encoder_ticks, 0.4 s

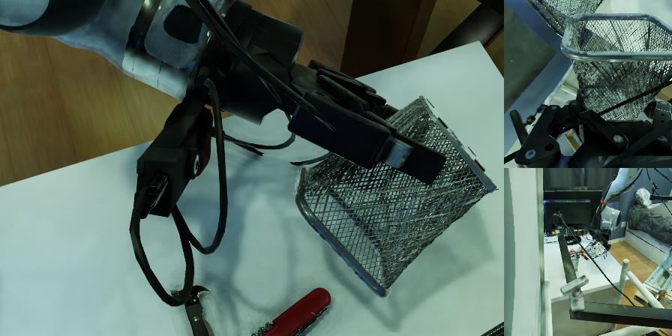R joints 9 37 -11 -124 68 91 150, 392 218 137, -35 91 -24, -59 -41 -69, 76. Camera 648 291 557, -34 -32 -88, -69 73 0
2150,2472,1924,635,2823,3081,3759,76

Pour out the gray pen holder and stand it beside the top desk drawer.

2151,2467,1922,618,2847,3073,3845,50
